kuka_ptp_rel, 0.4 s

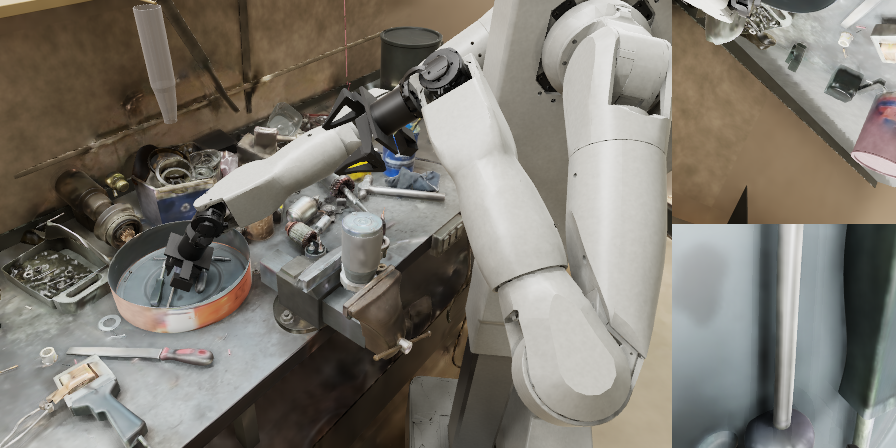R joints -54 9 63 28 44 -30 43, 787 105 27, 51 -6 -86, 85 16 50, 34. L joints 11 57 -11 -154 -60 -4 91, 404 210 431, 79 -3 -61, -30 84 -44, 89. Camera 322 976 833, 9 -80 -59, -99 -11 0

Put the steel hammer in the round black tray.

R: PTP_REL {A1 0.78, A2 -4.53, A3 1.64, A4 11.99, A5 1.51, A6 -5.21, A7 6.52}
R: GRIP(35.3)
